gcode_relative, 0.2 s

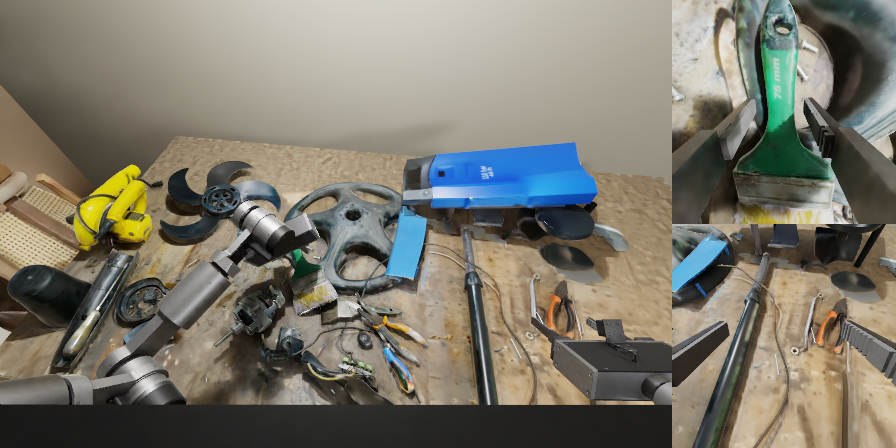R 395 -411 173, 77 -3 -63, -2 -100 2, 92. L 641 107 52, 40 -16 -90, 30 -91 29, 40. Base. Camera 144 1 731, 66 1 -75, 0 -100 -1

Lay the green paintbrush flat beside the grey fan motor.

T2 G91 G1 X0.9 Y-0.8 Z-1.8 A0.0 B0.0 C0.0 S39.9
